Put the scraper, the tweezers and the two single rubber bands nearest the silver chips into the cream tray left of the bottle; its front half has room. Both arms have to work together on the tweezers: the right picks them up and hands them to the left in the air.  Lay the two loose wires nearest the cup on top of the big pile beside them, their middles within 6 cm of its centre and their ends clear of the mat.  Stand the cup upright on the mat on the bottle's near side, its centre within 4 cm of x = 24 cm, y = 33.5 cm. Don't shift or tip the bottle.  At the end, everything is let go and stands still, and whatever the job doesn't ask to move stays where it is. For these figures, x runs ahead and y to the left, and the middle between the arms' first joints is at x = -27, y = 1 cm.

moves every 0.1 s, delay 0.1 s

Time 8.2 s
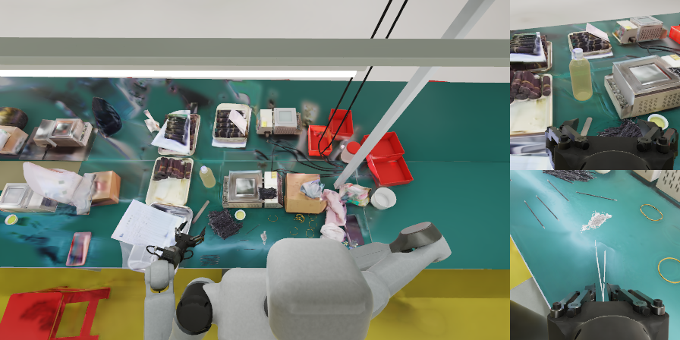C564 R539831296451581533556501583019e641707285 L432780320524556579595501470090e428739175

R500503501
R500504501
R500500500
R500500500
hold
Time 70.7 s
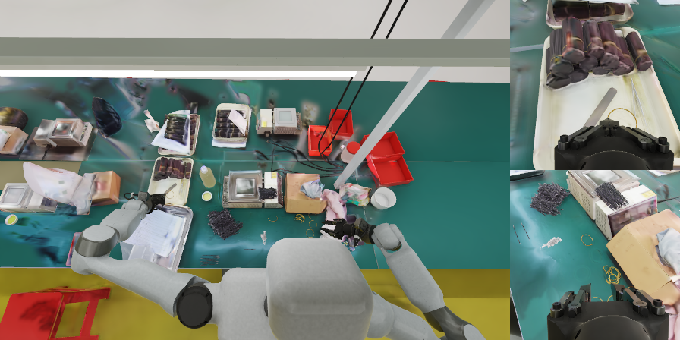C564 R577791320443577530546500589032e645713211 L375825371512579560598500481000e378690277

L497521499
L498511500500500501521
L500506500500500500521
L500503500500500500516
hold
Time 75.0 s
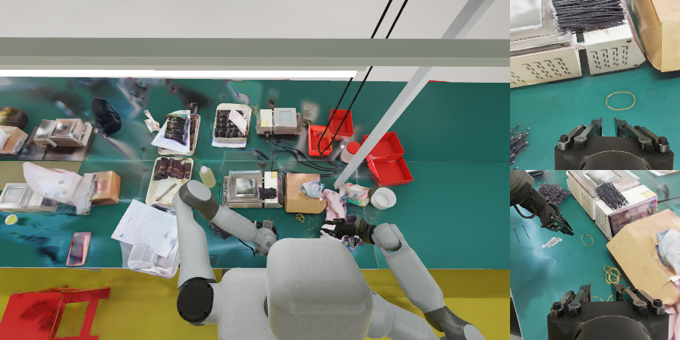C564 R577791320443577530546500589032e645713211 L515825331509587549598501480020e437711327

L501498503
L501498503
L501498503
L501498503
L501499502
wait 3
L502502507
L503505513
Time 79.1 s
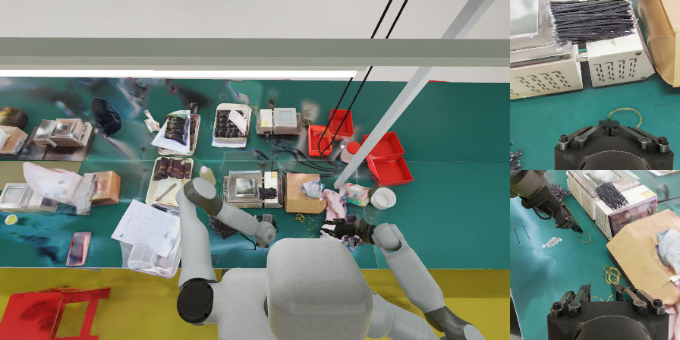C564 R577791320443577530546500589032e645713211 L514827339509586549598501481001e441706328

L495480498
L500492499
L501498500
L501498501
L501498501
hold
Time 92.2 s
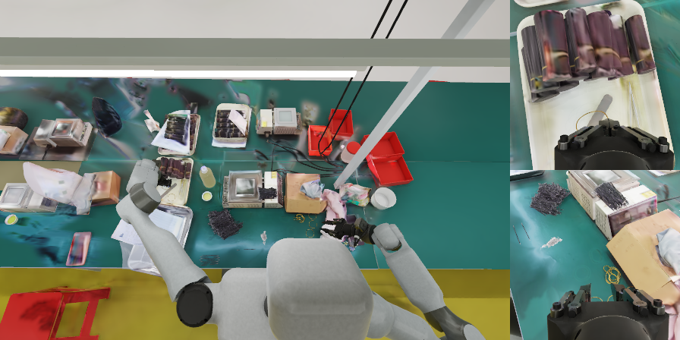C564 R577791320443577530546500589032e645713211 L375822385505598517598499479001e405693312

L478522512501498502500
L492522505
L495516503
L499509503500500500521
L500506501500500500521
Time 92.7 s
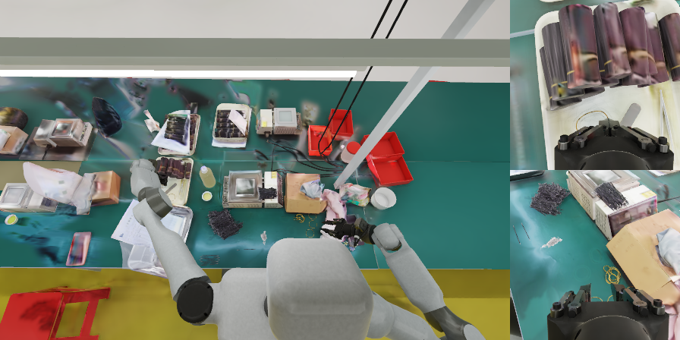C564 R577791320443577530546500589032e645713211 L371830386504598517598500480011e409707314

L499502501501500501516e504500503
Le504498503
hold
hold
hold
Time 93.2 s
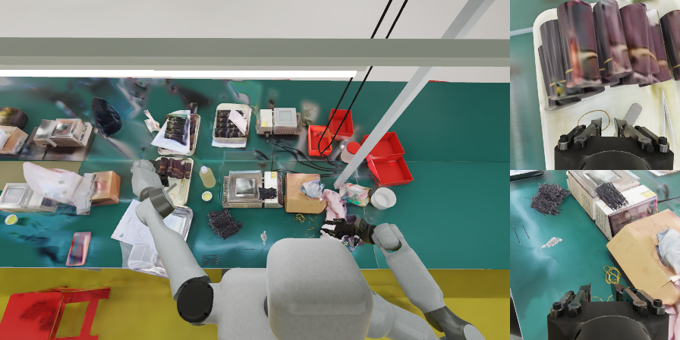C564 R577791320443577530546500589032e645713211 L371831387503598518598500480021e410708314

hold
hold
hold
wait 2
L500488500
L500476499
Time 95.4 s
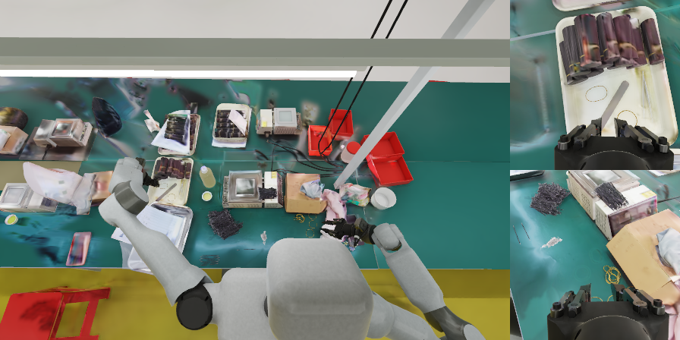C564 R577791320443577530546500589032e645713211 L369803375503598518598501480021e402672306

hold
hold
hold
hold
hold
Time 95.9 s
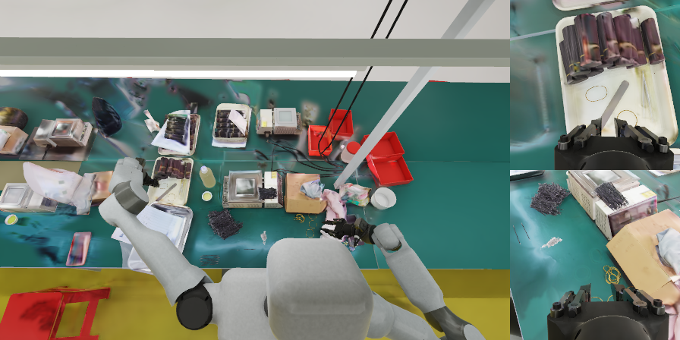C564 R577791320443577530546500589032e645713211 L369803375503598518598501480021e402672306

hold
hold
hold
hold
hold
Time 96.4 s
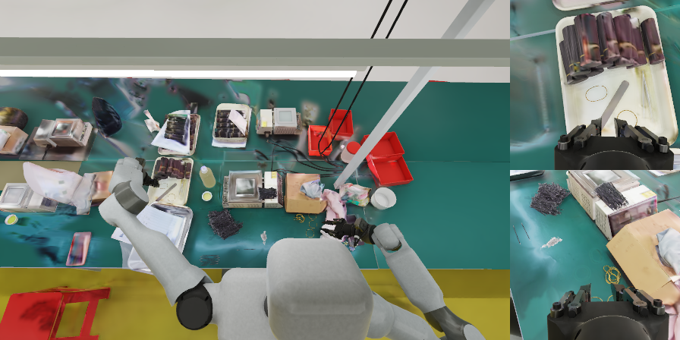C564 R577791320443577530546500589032e645713211 L369803375503598518598501480021e402672306

done
